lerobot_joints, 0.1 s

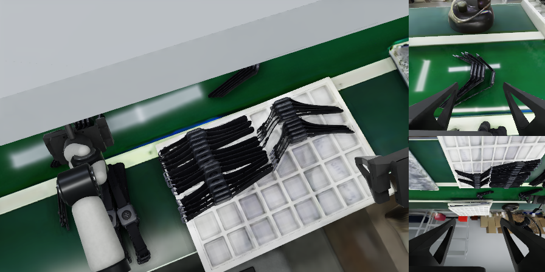R joints 50 77 113 -142 18 -67 -88, 281 -244 357, 58 0 -81, -2 100 -1, 89. L joints -5 5 4 -98 1 54 -8, 607 242 80, 74 -2 -67, -3 -100 0, 89. Camera 225 71 891, 31 -11 -94, -34 -94 0
{"right_j1.pos": 49.7, "right_j2.pos": 77.5, "right_j3.pos": 112.7, "right_j4.pos": -141.8, "right_j5.pos": 18.0, "right_j6.pos": -67.2, "right_j7.pos": -87.6, "right_grip.pos": 99, "left_j1.pos": -5.2, "left_j2.pos": 4.8, "left_j3.pos": 3.9, "left_j4.pos": -98.0, "left_j5.pos": 0.7, "left_j6.pos": 53.6, "left_j7.pos": -8.1, "left_grip.pos": 99}

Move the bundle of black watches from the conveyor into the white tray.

{"right_j1.pos": 49.7, "right_j2.pos": 77.5, "right_j3.pos": 112.7, "right_j4.pos": -141.8, "right_j5.pos": 18.0, "right_j6.pos": -67.2, "right_j7.pos": -87.6, "right_grip.pos": 99, "left_j1.pos": -5.2, "left_j2.pos": 5.0, "left_j3.pos": 3.5, "left_j4.pos": -98.1, "left_j5.pos": 0.4, "left_j6.pos": 53.5, "left_j7.pos": -7.9, "left_grip.pos": 99}
